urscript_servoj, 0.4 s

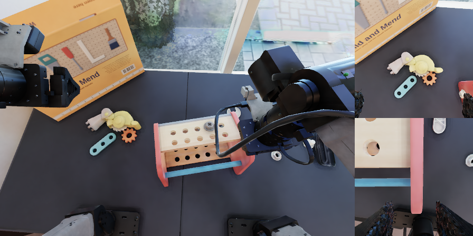R joints 19 81 81 -90 0 7, 212 -157 198, -1 0 -100, 20 -98 0, 41. L joints 13 77 99 -84 7 11, 278 276 314, 48 -1 -87, 0 -100 1, 94. Camera 97 5 614, 39 5 -92, 5 -100 -3
servoj([0.3304, 1.4190, 1.4178, -1.5708, 0.0072, 0.1230]) # right
rq_move(143) # right
servoj([0.2194, 1.3480, 1.7354, -1.4611, 0.1219, 0.1848]) # left
rq_move(0) # left

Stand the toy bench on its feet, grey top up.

servoj([0.3086, 1.5612, 1.4072, -1.5989, -0.0131, 0.0777]) # right
rq_move(145) # right
